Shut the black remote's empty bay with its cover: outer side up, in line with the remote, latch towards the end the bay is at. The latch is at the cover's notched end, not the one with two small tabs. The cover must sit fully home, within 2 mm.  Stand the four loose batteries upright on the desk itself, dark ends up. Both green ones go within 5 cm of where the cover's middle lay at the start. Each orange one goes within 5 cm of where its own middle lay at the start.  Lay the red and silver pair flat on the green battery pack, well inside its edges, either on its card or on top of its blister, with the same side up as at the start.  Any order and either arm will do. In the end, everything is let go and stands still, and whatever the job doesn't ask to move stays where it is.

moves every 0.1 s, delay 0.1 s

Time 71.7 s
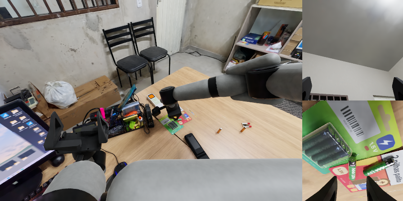C546 R532640353529596503490500599032e567541306 L455553294518405526596523518089e463603210

R502500501
hold
hold
hold
hold
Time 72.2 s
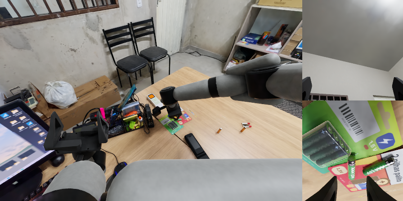C546 R532640353530595504490499599032e567542306 L455553294518405526596523518089e463603210

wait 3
R506503501500500500492
R510507502500501500492
R512509502500501500495
R508509502
R502508502
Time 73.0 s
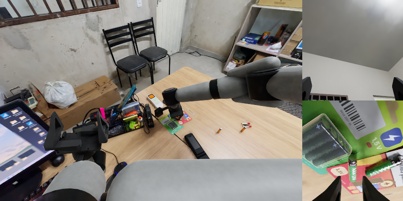C546 R536643353530595502492500600023e568543305 L455553294518405526596523518089e463603210

R499507502
R498504502
R497503502
R496503502
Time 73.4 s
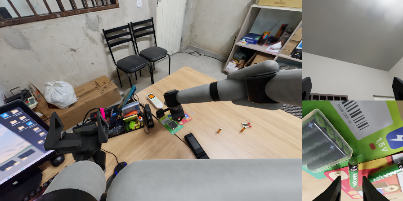C546 R537646353531595502492501600023e568545305 L455553294518405526596523518089e463603210

R496503502
R496502502
R497502503
R497503502
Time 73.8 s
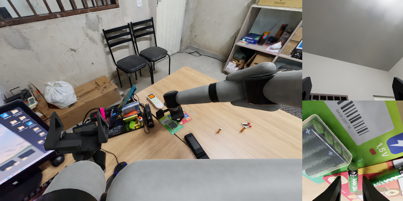C546 R537647353530595502492501600023e567546305 L455553294518405526596523518089e463603210

R497502502
R497501501
R497501501
R497501501
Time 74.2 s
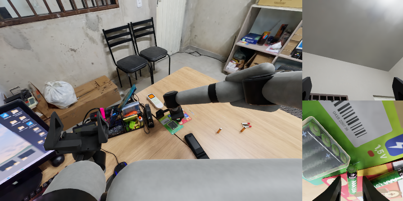C546 R537647354530595502492500600023e567547305 L455553294518405526596523518089e463603210

R497501501
R497501501
R497500501
R497501500
R497499500
R497497500
R498498501500499501478
R498498501500499501478
R497498500500499501490
R497498500501499501492
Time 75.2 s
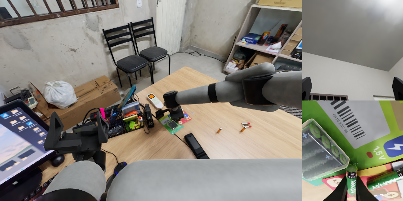C546 R537647354530595502492500600009e567547305 L455553294518405526596523518089e463603210

R498499500501499501492
R498498501501499500492
R500498502
hold
